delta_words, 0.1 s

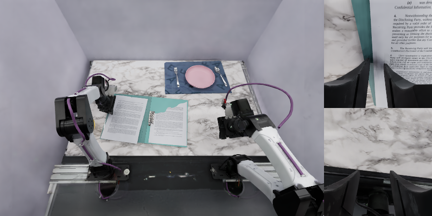R 318 741 269, -5 94 33, 99 0 15, 51. L -311 831 446, 4 97 24, 99 0 -16, 22. Camera 852, 0 87 49, 100 0 0

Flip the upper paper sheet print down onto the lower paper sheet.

R right 0 open 1 L right 2 down 5 near 3 tipnear 1 cw 1 close 1
